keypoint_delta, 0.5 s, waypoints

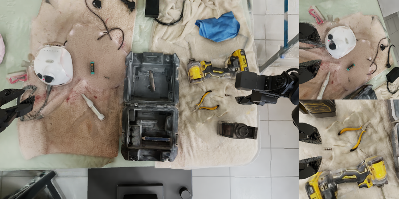R 356 785 85, -15 99 3, 16 -1 99, 28. L -344 683 65, 27 82 50, 88 -1 -47, 32. Camera 860, 4 100 8, 100 -4 0

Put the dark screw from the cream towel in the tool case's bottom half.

R500508498499500498500501498 L500500500504500498496500502
